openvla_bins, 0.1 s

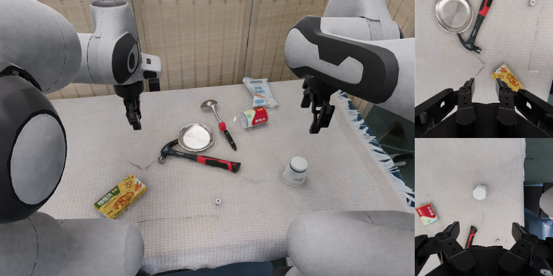R 258 -51 743, -1 66 75, 2 75 -66, 85. L -199 -53 827, -1 66 75, 15 74 -65, 36. Camera 835, 1 -66 -75

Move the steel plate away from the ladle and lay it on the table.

128 128 128 128 128 128 255 131 127 134 128 127 126 109
